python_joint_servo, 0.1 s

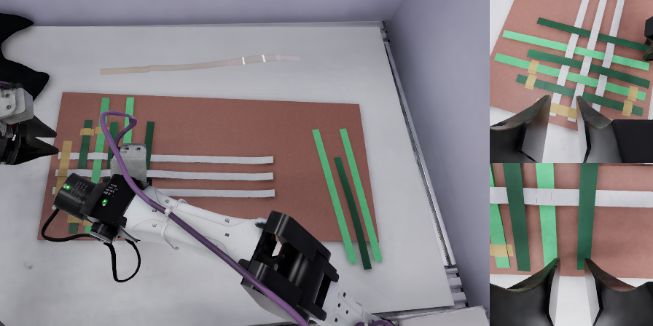R joints 64 134 111 -56 23 61, 245 115 38, 43 0 -90, 1 -100 0, 26. L joints 12 108 79 -61 62 88, 367 255 127, 21 -86 -47, -97 -24 1, 31. Camera 18 -1 847, 39 -12 -91, -4 -99 11
right.servo_j([1.118, 2.332, 1.941, -0.974, 0.401, 1.067])
right.gripper.move(0.026)
left.servo_j([0.213, 1.878, 1.382, -1.057, 1.077, 1.537])
left.gripper.move(0.031)

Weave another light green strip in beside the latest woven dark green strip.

right.servo_j([1.145, 2.302, 1.958, -1.047, 0.406, 1.094])
left.servo_j([0.177, 1.848, 1.338, -0.981, 1.074, 1.469])
left.gripper.move(0.032)
